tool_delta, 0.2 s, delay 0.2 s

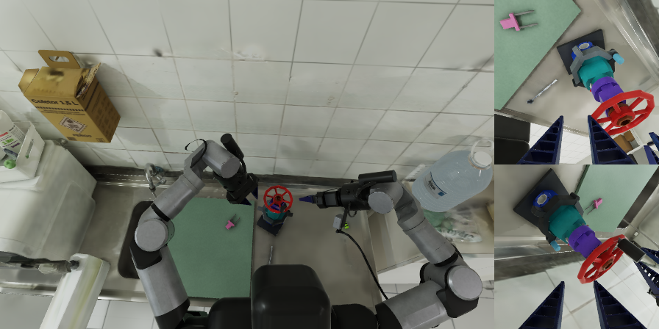R 194 910 358, -67 72 17, -71 -57 -40, 35. L 7 912 355, 33 94 -6, 73 -21 65, 30. Camera 1170, -1 88 48, 100 1 0

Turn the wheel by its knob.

R496522489502504484499 L506480506499505517501
